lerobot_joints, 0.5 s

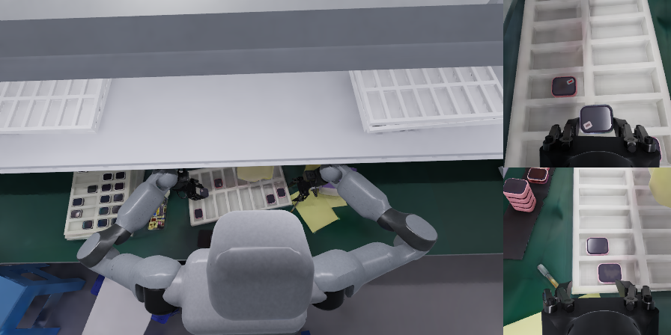R joints -16 23 -37 98 11 -12 -65, 390 -208 93, -5 43 -90, 98 19 3, 69. L joints 32 -35 16 -95 2 28 66, 413 219 74, 4 -40 -91, -99 -12 0, 50. Camera 6 -33 1343, 39 1 -92, -2 -100 -2
{"right_j1.pos": -16.4, "right_j2.pos": 23.5, "right_j3.pos": -37.1, "right_j4.pos": 97.8, "right_j5.pos": 11.3, "right_j6.pos": -11.6, "right_j7.pos": -64.7, "right_grip.pos": 77, "left_j1.pos": 31.8, "left_j2.pos": -34.6, "left_j3.pos": 16.0, "left_j4.pos": -94.8, "left_j5.pos": 1.8, "left_j6.pos": 27.7, "left_j7.pos": 66.2, "left_grip.pos": 56}

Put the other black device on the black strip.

{"right_j1.pos": -19.2, "right_j2.pos": 18.5, "right_j3.pos": -36.3, "right_j4.pos": 98.7, "right_j5.pos": 15.7, "right_j6.pos": -5.5, "right_j7.pos": -62.7, "right_grip.pos": 79, "left_j1.pos": 35.8, "left_j2.pos": -31.0, "left_j3.pos": 15.3, "left_j4.pos": -100.2, "left_j5.pos": 0.7, "left_j6.pos": 27.5, "left_j7.pos": 63.8, "left_grip.pos": 43}
